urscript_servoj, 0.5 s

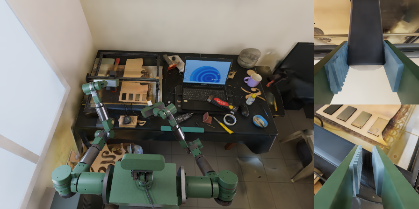R joints 146 -102 -117 -89 15 95 10, 566 29 99, 63 37 -68, 50 -86 0, 13. L joints 24 101 73 82 16 -99 16, 719 309 184, 71 0 -70, 0 100 0, 36. Camera -133 -45 1214, 54 0 -84, 3 -100 2
servoj([2.5487, -1.7843, -2.0481, -1.5555, 0.2534, 1.6649, 0.1775]) # right
rq_move(217) # right
servoj([0.4171, 1.7630, 1.2665, 1.4270, 0.2855, -1.7223, 0.2729]) # left
rq_move(148) # left

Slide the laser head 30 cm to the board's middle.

servoj([2.5590, -1.7905, -2.0439, -1.5395, 0.2549, 1.6876, 0.1792]) # right
rq_move(218) # right
servoj([0.4161, 1.7776, 1.3310, 1.4078, 0.2776, -1.7208, 0.2072]) # left
rq_move(189) # left
